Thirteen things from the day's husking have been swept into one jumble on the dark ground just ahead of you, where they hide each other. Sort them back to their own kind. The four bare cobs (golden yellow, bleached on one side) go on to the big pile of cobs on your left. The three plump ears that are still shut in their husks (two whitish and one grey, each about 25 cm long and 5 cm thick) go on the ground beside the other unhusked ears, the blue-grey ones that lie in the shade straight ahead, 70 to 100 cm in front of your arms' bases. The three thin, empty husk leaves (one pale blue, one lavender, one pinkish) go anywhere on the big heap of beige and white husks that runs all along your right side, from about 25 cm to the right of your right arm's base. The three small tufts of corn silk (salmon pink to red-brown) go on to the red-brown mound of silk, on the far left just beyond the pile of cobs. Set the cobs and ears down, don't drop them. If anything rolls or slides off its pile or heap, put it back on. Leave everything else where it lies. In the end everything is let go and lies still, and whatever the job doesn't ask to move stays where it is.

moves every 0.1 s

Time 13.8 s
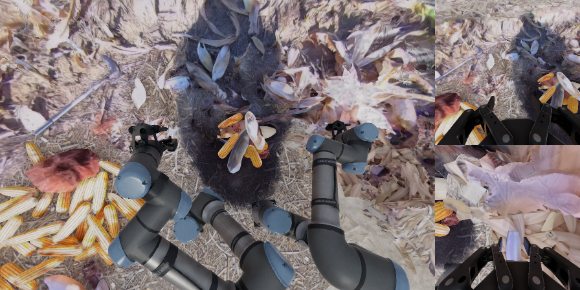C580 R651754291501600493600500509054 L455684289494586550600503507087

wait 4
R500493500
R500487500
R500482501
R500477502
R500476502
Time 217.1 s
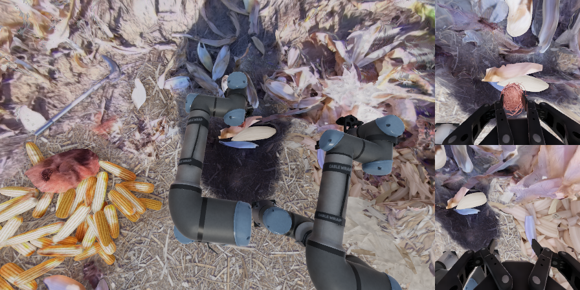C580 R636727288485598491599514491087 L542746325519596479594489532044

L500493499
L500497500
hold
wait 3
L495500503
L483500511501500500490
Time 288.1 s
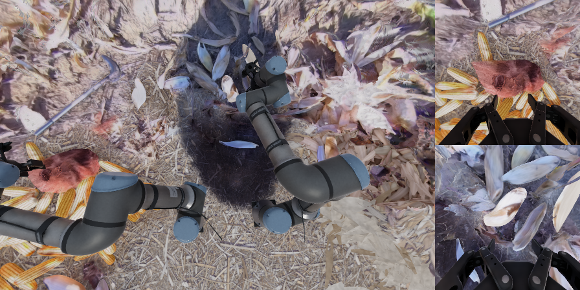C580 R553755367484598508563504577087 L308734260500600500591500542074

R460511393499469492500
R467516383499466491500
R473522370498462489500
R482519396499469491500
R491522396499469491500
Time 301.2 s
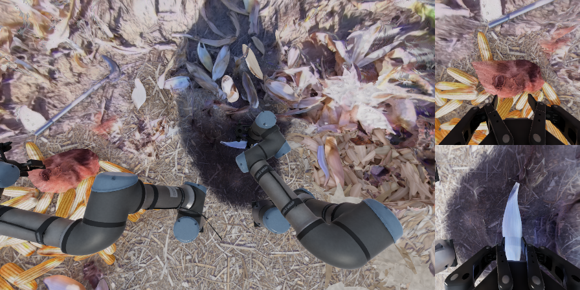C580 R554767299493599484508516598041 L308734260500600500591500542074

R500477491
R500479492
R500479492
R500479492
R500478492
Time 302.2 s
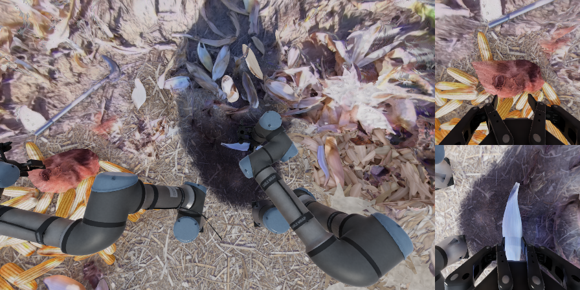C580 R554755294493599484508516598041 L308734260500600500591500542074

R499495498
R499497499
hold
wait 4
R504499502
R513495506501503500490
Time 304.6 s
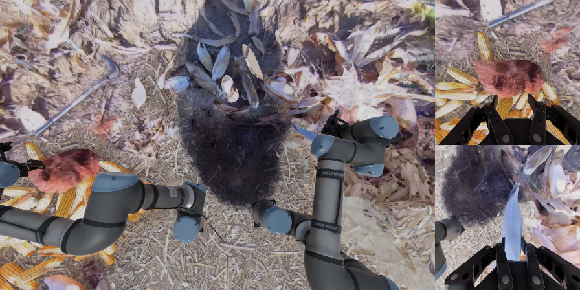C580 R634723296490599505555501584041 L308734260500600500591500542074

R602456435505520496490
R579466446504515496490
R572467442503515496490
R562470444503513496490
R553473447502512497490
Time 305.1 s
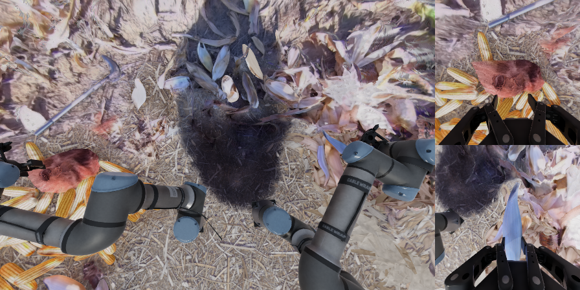C580 R659712279495599511568495573041 L308734260500600500591500542074

R541479456502509497490
R528486469501506498490
R516492481501504499490
R509496490
R505498495
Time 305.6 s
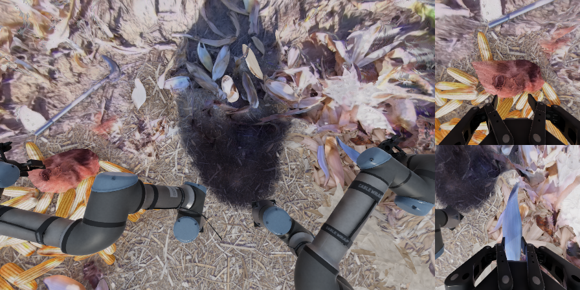C580 R667707270498599513573493568041 L308734260500600500591500542074

R502499497
R501500498
hold
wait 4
R505502501499501500490
R511504502499502501490
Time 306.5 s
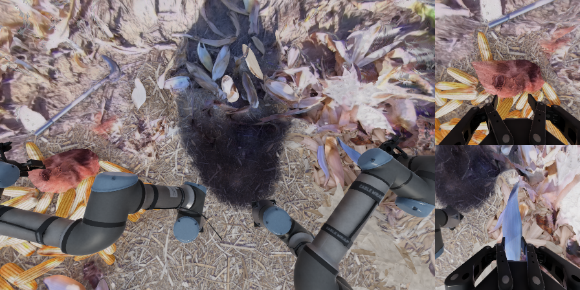C580 R667707269498599513573493568041 L308734260500600500591500542074

R517506503498504502490
R521507504498505502490
R523507504499505502490
R523508504499505502490
R518506503499504502490
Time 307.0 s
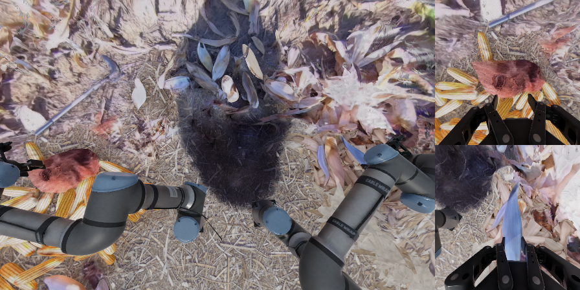C580 R673709270496599511576496565040 L308734260500600500591500542074

R518506503499504502490
R519506503499505502490
R521506503499505502490
R522507503499505502490
R523507504498505502490
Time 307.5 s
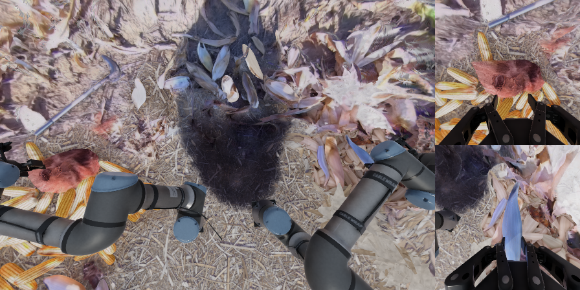C580 R679711271495599510579498561040 L308734260500600500591500542074

R524508504498506502490
R524508504498506502490
R524508503498506502490
R524508503498506502490
R524508503498505502490
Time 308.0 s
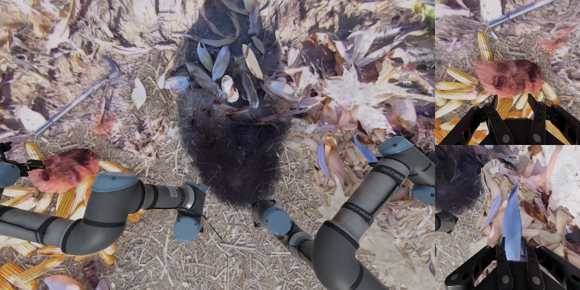C580 R686714272493599509583501556040 L308734260500600500591500542074

R524508503498505503490
R524508503499505503490
R518506503499504502490
R518506503499505502490
R519507503499505502490
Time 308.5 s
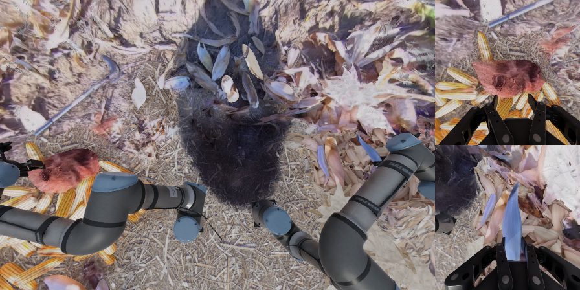C580 R692716273491599508585503552040 L308734260500600500591500542074

R521507503498505502490
R522508503498505502490
R523508503498505502490
R524508503498505502490
R518506503499504502490
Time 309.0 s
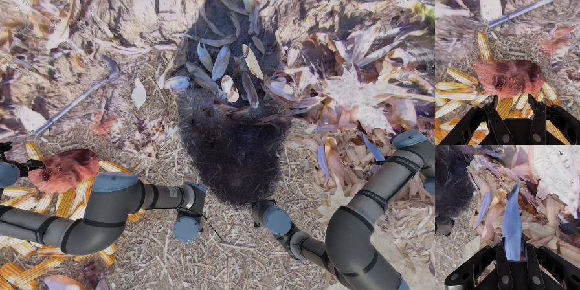C580 R698718274490599507588506548040 L308734260500600500591500542074

R517508503499503501490
R516511503
R517513504
R519515504
R519516505
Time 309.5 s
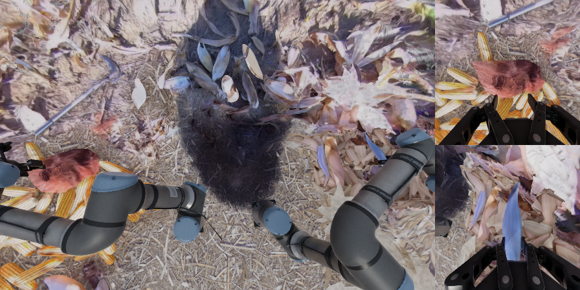C580 R703721275489599506588507546040 L308734260500600500591500542074

R517514504
R512512503
R508510502
R505509501
R503509500
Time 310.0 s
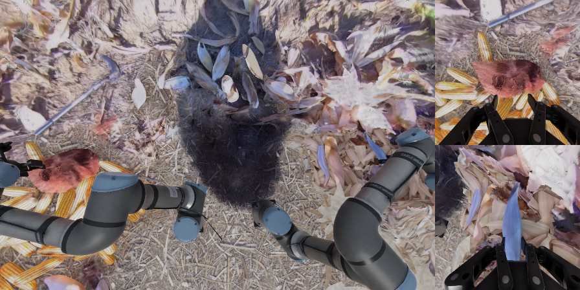C580 R706725275489599506588507546040 L308734260500600500591500542074

R502510500
R501510500
R501508500500500500522
R501506500500500500522
R501504500500500500522
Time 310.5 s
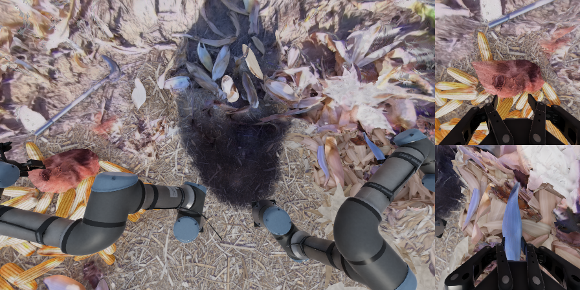C580 R707727275489599506588507546042 L308734260500600500591500542074

R501503500500500500522
R500502500500500500518
hold
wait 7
R501493500
R502487499
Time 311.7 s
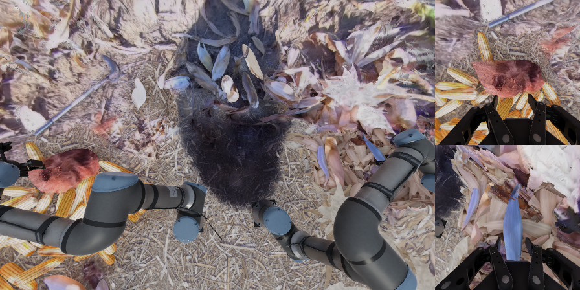C580 R707727275489599506588507546062 L308734260500600500591500542074

R502482499
R503478499
R503476498
R503476498
R501475498497500500500
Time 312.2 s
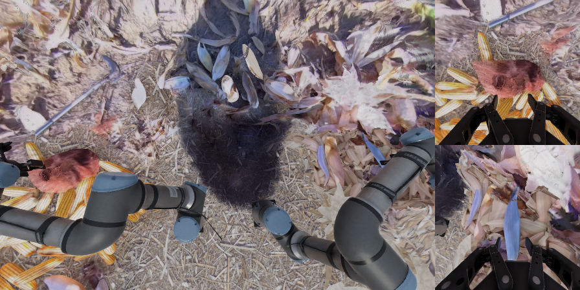C580 R707721275489599506588507546062 L308734260500600500591500542074

R499475499494500500500
R497475499491500501500
R495475500490500501500
R495479500491500501500
R495479500491499501507
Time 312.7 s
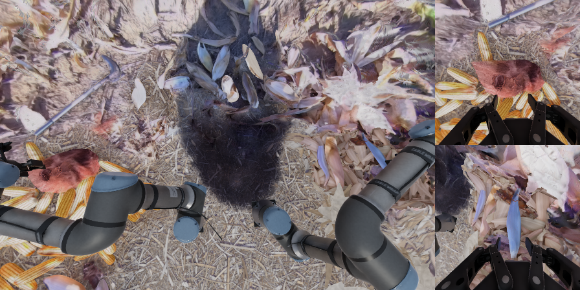C580 R706714275488599498588511545062 L308734260500600500591500542074

R495479500490499501507
R494478500489499500507
R494476500489499500507
R495479500490499500500
R496485500493500500500
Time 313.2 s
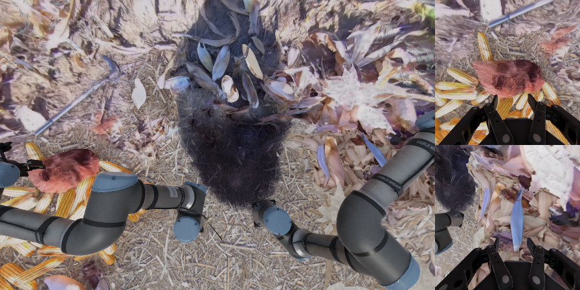C580 R705708275487598488588517545069 L308734260500600500591500542074

R498490500496500500500
R499495500
R500497500
hold
hold
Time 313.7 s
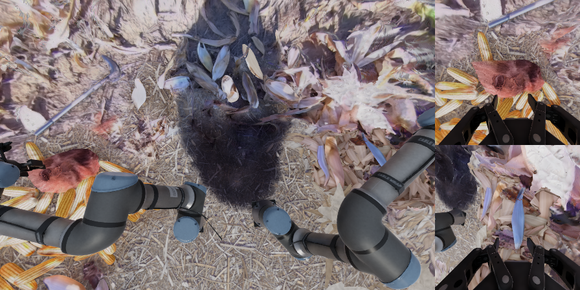C580 R704706275487598485588518544069 L308734260500600500591500542074

hold
hold
hold
hold
hold
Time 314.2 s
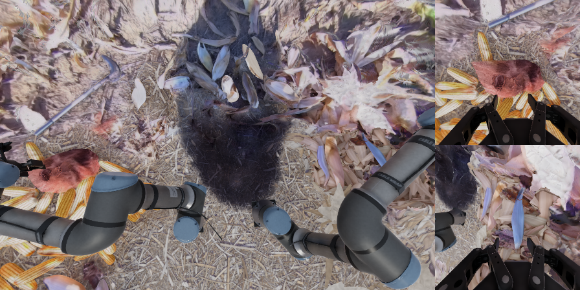C580 R704706275488598485588518544069 L308734260500600500591500542074

hold
hold
hold
hold
hold
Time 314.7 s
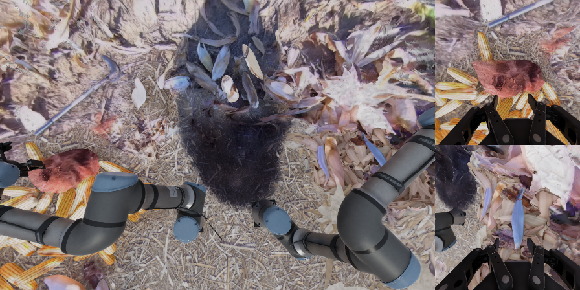C580 R704706275488598485588518544069 L308734260500600500591500542074

done
